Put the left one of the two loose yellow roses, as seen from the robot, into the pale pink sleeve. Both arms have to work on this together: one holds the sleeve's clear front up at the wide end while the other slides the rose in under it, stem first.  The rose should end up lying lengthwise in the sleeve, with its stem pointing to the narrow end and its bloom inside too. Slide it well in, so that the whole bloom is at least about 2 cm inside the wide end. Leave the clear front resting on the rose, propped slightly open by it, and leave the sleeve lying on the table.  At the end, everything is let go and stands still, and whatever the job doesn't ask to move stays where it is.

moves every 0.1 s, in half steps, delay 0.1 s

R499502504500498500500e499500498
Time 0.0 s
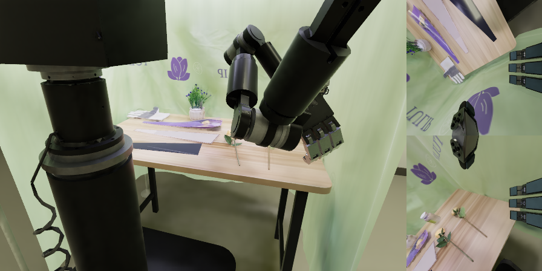C522 R582549410527537589512407535114e524538362 L376524498522562575485578440114e407505437

R501504516504492501500e497500497
R499508532507484502500e495500491
R495510547509476503500e492500486
R491512561514470504500e489500483
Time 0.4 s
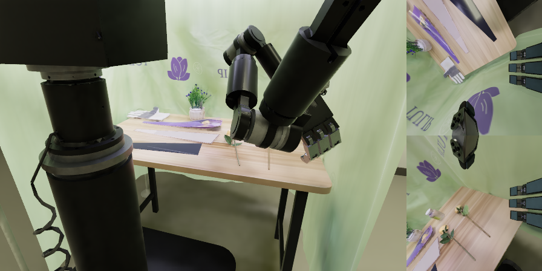C522 R582551417515533593509406532114e523539360 L376524498522562575485578440114e407505437

R486510571518464505500e487500477
R477506578523460506500e486500473
R468498582526460505500e485500471
R461488585530458504500e485498469
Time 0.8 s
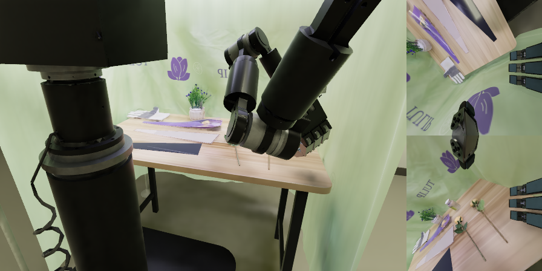C522 R576552434485517597506402518114e520539355 L376524498522562575485578440114e407505437

R456474582532458503500e482498468
R454462576536460502500e482496468
R453448568539464499500e483496465
R454436557541468498500e483496465
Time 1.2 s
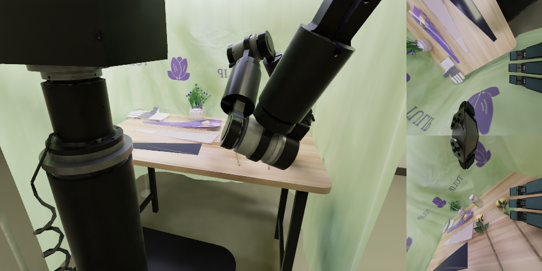C522 R566544450455492589504400493114e516538348 L376524498522562575485578440114e407505437

R459428546541472498500e484494467
R466422533541476496500e485494469
R473418521540482494500e485494471
R480418510536486494500e488492472
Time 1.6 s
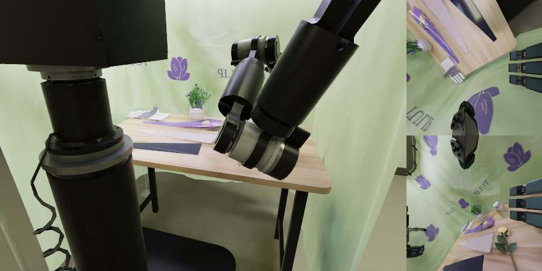C522 R557527458439468572506407463114e513537341 L376524498522562575485578440114e407505437

R486424502532490495500e489494478
R493432498530494495500e490494480
R496446495524496495500e491494484
R500462494516498497500e495496489
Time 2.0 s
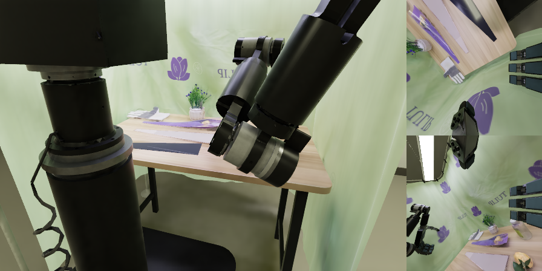C522 R555512458433456560505417444114e511536336 L376524498522562575485578440114e407505437

R503478495510500497500e496498495
R504492499e498498499
hold
hold
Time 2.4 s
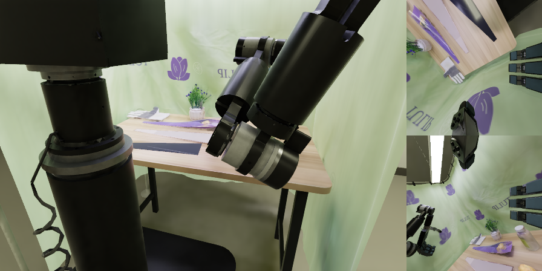C522 R555509457432454558504419441114e511536335 L376524498522562575485578440114e407505437

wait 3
R502500501e502502501
R507500504500500494500e504502505
R513502509500502485500e504502507
R520498513503504480500e509506510
R526498517503504474500e512506511
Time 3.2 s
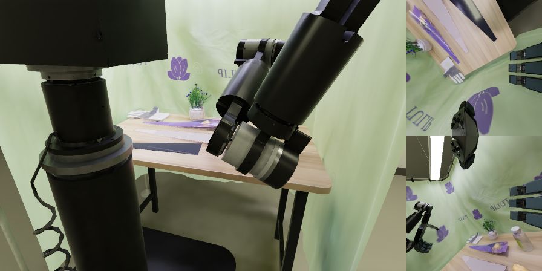C522 R558509459429460558496420440114e512536336 L376524498522562575485578440114e407505437

R527500521501504468500e513508517
R528500523501504462500e516508518
R529500527501504456500e518510520
R526500530500502452500e521510523
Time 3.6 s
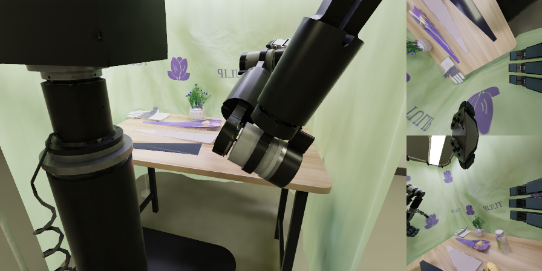C522 R563509464423481560472425440114e515538340 L376524498522562575485578440114e407505437

R520504534500500450500e524510524
R515506537499498446500e524510526
R509514539496496443500e527508527
R504518541495492441500e528508529
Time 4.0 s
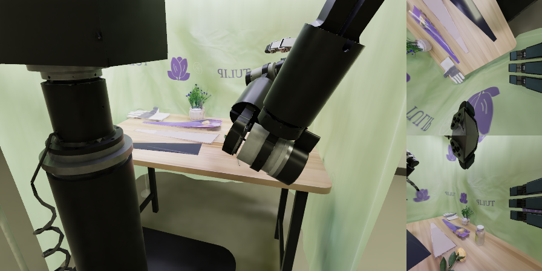C522 R567511472421514559445441441114e520540345 L376524498522562575485578440114e407505437

R496528541494488439500e530508531
R487534541495486441500e529506529
R481544541493482442500e530506531
R478558538491478442500e532504532
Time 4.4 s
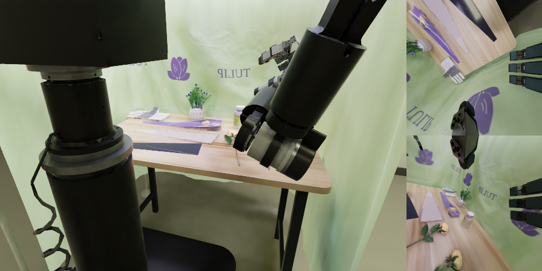C522 R564519481430552549430468436114e526541352 L376524498522562575485578440114e407505437

R474570533489476441500e532504530
R469572528488474447500e532502530
R466580520490470451500e532500530
R468586512489468455500e534500530
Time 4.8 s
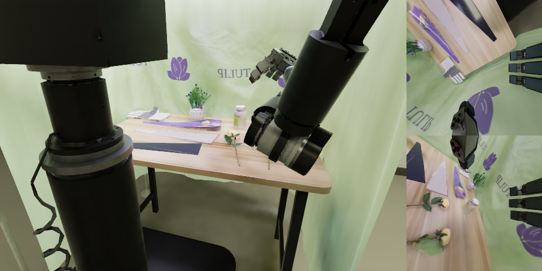C522 R557536487450581531436490424114e533541358 L376524498522562575485578440114e407505437

R467586501490466459500e531498526
R466586491491464461500e531498526
R466582485490464467500e530496524
R468578478490466474500e528496523
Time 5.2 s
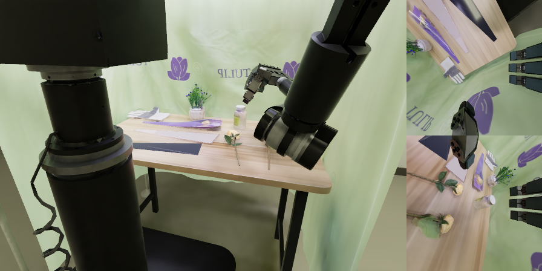C522 R549555485470594514457500410114e539541364 L376524498522562575485578440114e407505437

R471570471491466478500e527496521
R473562466492466479500e527496519
R475554466493468483500e524494518
R477546465495472489500e522494517
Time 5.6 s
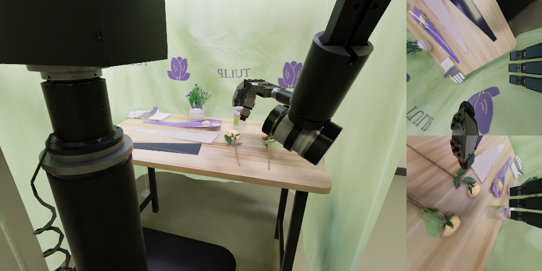C522 R543570478483599502481499402114e545540368 L376524498522562575485578440114e407505437

R481538466496476493500e519496513
R487530470496478493500e516496512
R491520476496482495500e514496511
R492514481499488496500e508498506
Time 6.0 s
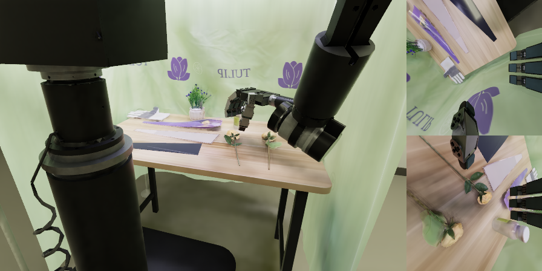C522 R539577472488599497498496400114e548539370 L376524498522562575485578440114e407505437

R497508490499494498500e505498503
Re503500503
hold
hold
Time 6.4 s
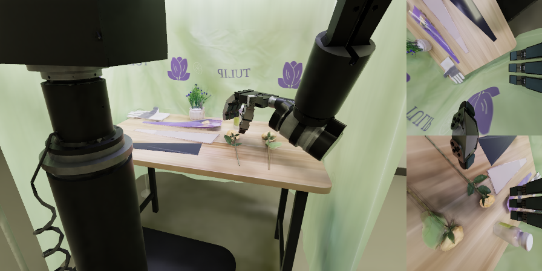C522 R539578471490599496500496400114e549539371 L376524498522562575485578440114e407505437

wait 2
R501510504 L507508504501498496500
R502522506 L515516510502496493500
R502524508 L518518511504496493500
R502524508 L517518509503496491500e512486492
R501512504 L512512505500498494500e516482489
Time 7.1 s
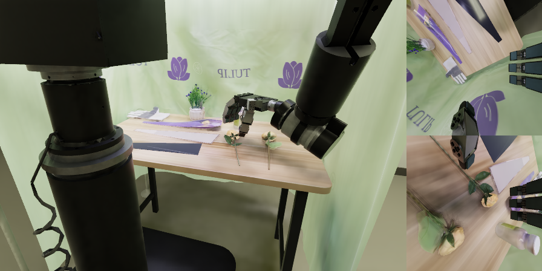C522 R539583472490599496501496400114e551538373 L379528500523559578492581441114e408504437

R501512504 L514512504501498496500
R502522508 L515516508502496493500
R502524508 L518518511503496491500
R502524508498500499500 L520518511503496491500
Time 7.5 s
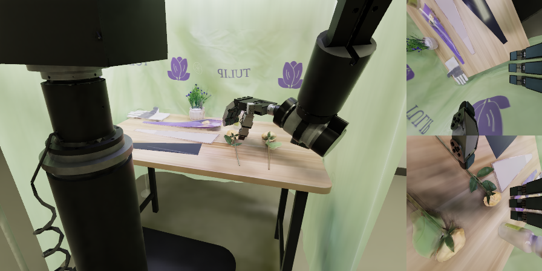C522 R539587473490599496501496400114e553538374 L383530502524556579497582443114e409502436

R502520506 L519520509502496491500e509486495
R501514502 L517520509502496493500e509486495
R500512500 L520518511503496491500
R502512499 L520518511503496491500
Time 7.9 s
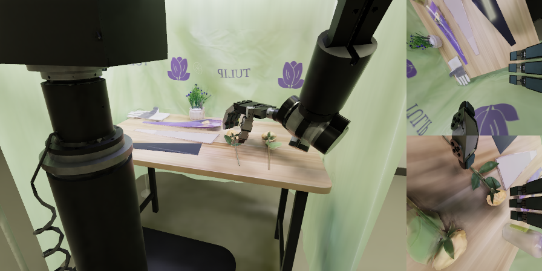C522 R539591474490599495501495400114e554537376 L386535504524553581504583445114e410500437

R502506499 L512512505
R500506500 L510512505501498496500
R500510500 L515516510504496493500
R500512500 L520518511503496491500
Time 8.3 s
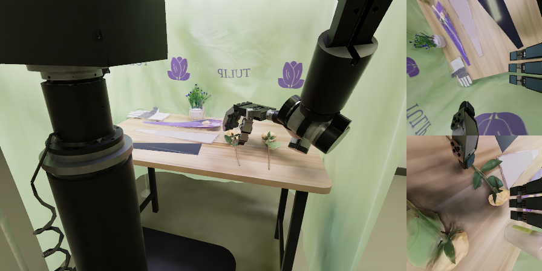C522 R539593474490599495501495400114e555537376 L389537506524550583510584447114e410500437

R501514502 L519518509502496491500
R502508493500504500494 L517518509502496491500
R504500484502508499494 L518518511503496491500
R501502481502510499500 L518520511503496491500
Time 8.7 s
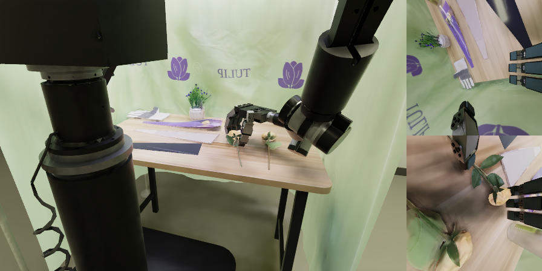C522 R540594473491600496497496400109e554537374 L393541508525547585517584449114e409499438

R499502482500510500500 L517520509504496493500
R499502490 L510510505
R496500493501506498494 L512510507501498496500
R495500491501508498494 L517516509502496491500
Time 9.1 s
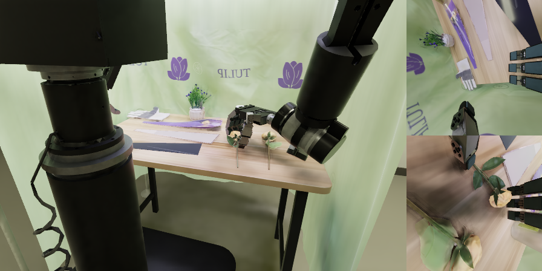C522 R540594470492600498491497400101e548540368 L396544510524544586522584451114e409499438

R493502490500510500500 L519520509503496491500
R495502491501510498500 L517520509504496493500
R496500495 L510512505
R496500495500506500494 L510510505500498494500
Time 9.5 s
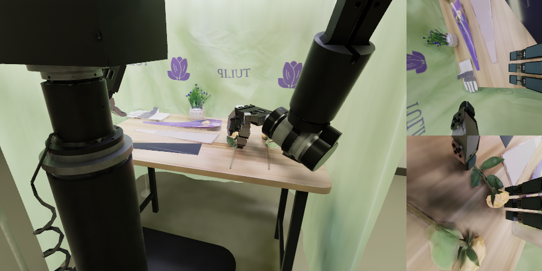C522 R539594468493600499486498401102e542541364 L400547512525540588528584454114e409499438

R496500493500508500494 L515516510502496491500
R493502490502508499500 L518518511504494493500
R495502491501510498500 L518518511504494493500
R496500495500506500500 L512510505e489514505
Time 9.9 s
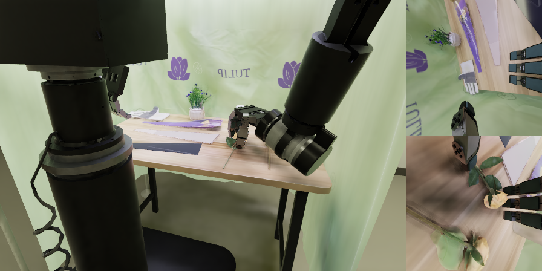C522 R538594467494600500479499402095e538541361 L403551514523537590534583457114e408499439

R494500495500506500495 L512510505503498495500e487516506
R496500493499508498495 L515518508502496493500
R493500492499510498500 L518520511502496491500
R493502492501510498500 L518518511503496491500
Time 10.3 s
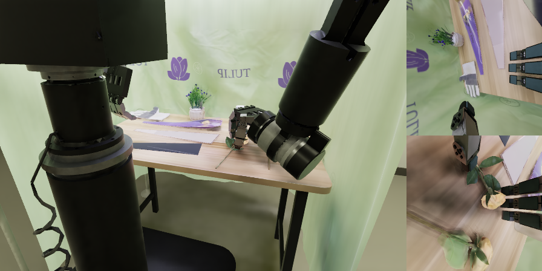C522 R537594465495600500473499404089e533541358 L406554516523534591539582459114e407501440

R494502495 L510510505503498495500
R496500495500506500494 L510512505503498495500
R498500494500508500494 L515516510502496493500e489512505
R494500493502510499500 L517518509502496491500e488512508
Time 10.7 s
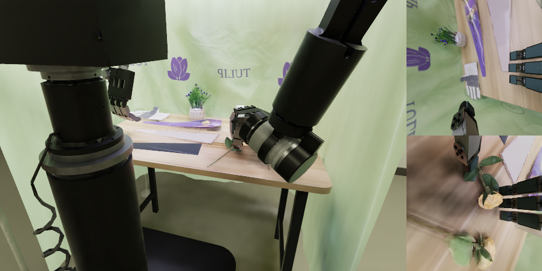C522 R537594464495600501468500405082e528541355 L409557518522531592545581462114e406502440

R496500493501510498500 L517520509503496491500
R494500495 L511512507503498495500
R496500495500506500495 L510510505503498495500
R498502494502508499495 L515514508502496493500
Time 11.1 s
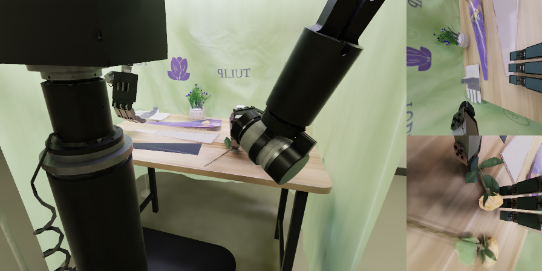C522 R536594463497600502463501407076e524540352 L412560519521528594549580465114e405503441

R494502493502510499500e487498477 L518518511502496493500
R494500493499510498500e486498473 L520518511503496491500
R496500495 L510512505503496495500e490512503
R496500493502510499494 L502504501e490510503
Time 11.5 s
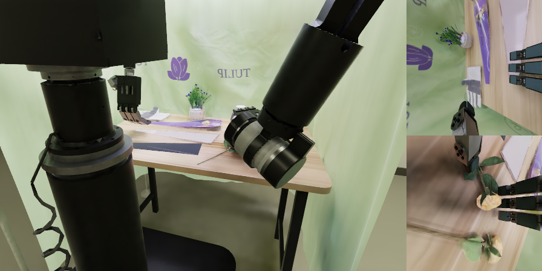C522 R535594462498600503457501410077e519538348 L415563521519525595554578469114e404503441

R493502490503518497494
R488502487501518498495
R490500486501518498494e466484470
R492500488501520498496e470484469
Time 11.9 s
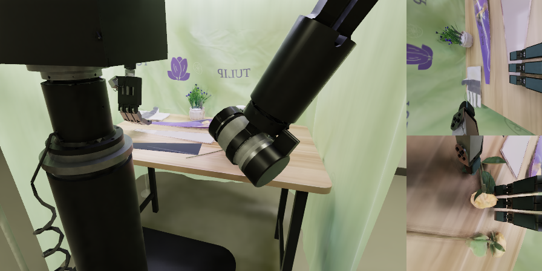C522 R534595460502600505445505416064e512535345 L415563521519525595554578468114e404504441

R490502486500520500494
R495490497500510500500
R498478509
R505480509e514510483
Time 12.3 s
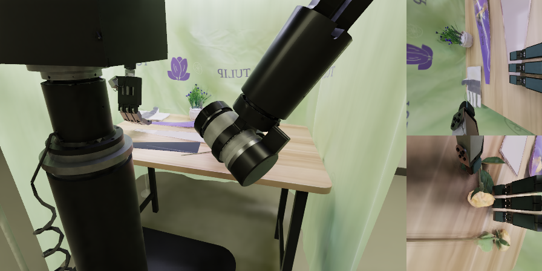C522 R533593458503600504439505421057e507533341 L415563521519525595554578468114e403505442

R502482508e518514478 Le492510502
R506484505 Le490510503
R505484503
R501484502
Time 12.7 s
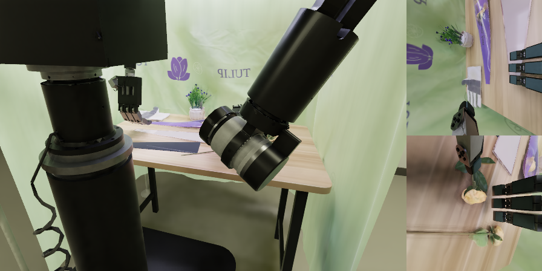C522 R534589460503600505439506421057e510534339 L415563521519525595554578469114e403505442

R501486502e516510483
R501488504e523514479
R505490503
R502490501
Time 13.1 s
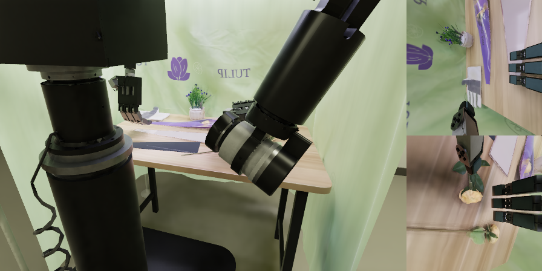C522 R534586461503600505439506421057e512536336 L415563521519525595554578468114e402505442

R501490502
R501492502e517510487
R501492502e523512485
R502494501
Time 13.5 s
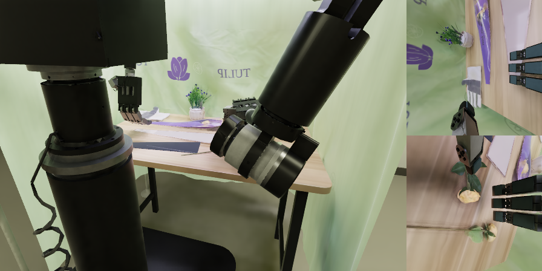C522 R534584461503600505439506421057e514537335 L415563521519525595554578468114e402505442

R502494501
R500494500
R500496500 Le492508502
R501496502e518508490 Le492508502
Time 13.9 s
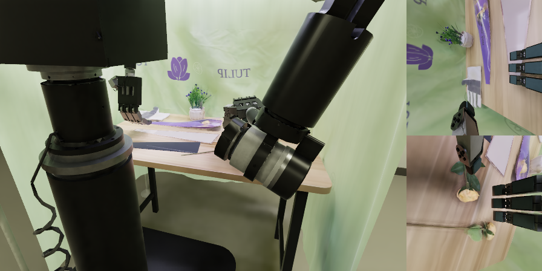C522 R534583461503600505439506421057e516538334 L415563521519525595554578469114e402506442

R501496502e522510489
R502496499
R502496499
R501496502
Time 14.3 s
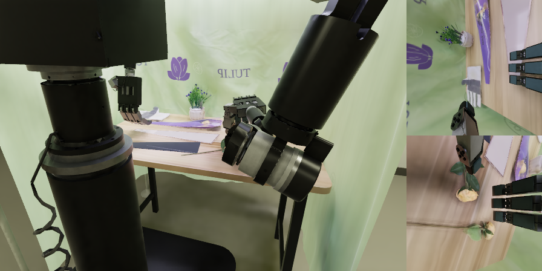C522 R534582462503600505439506421057e518539332 L415563521519525595554578469114e402506442

R501496502
R500496500
R500496500e517508493
R501494502e519508492
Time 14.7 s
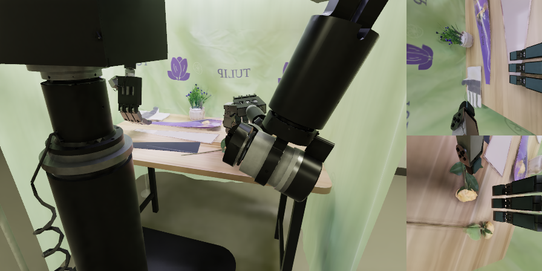C522 R534581462503600505439506421057e518539332 L415563521519525595554578468114e401506443

R502496501
hold
hold
hold
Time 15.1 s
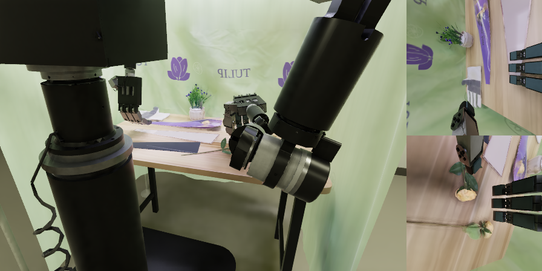C522 R534580462503600505439506421057e520540332 L415563521519525595554578468114e401506443

hold
R501500502499502502500e499500502
R500500508497504503500e498500507
R501502516497506503500e496500516
R501502525494510508500e497500524
R499502532491512511500e496502530
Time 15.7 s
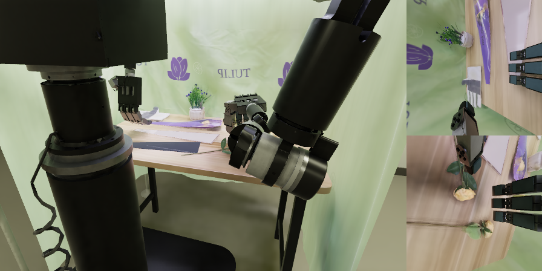C522 R535581465500600501435501424057e520540335 L415563521519525595554578468114e401506443

R496502535489514512500e496500537
R492504536487516512500e496500541
R488504537483516513500e497498547
R482504537482514516500e496496551
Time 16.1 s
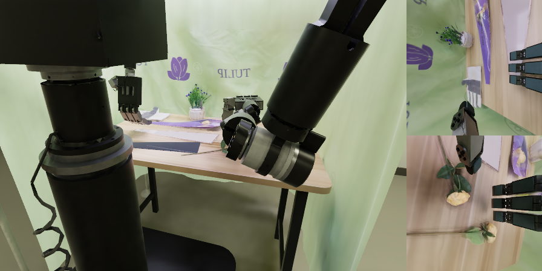C522 R533582472490599491427487432057e519540343 L415563521519525595554578468114e401506443

R482506532481514514500e497494553
R473504527477514515500e498492555
R473504521474512512500e498490557
R467500516475510514500e496486557
